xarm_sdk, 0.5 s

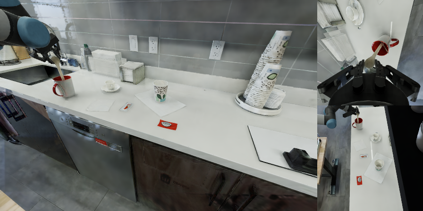R 592 302 224, 52 37 -77, -85 19 -49, 34. Camera 155 -443 385, 79 30 -53, 37 -93 3
arm.set_servo_cartesian([591.8, 302.2, 223.7, -147.4, 24.3, -87.6])
arm.set_gripper_position(340)

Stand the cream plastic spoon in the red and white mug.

arm.set_servo_cartesian([591.3, 299.3, 182.9, -146.9, 25.0, -87.3])
arm.set_gripper_position(1)
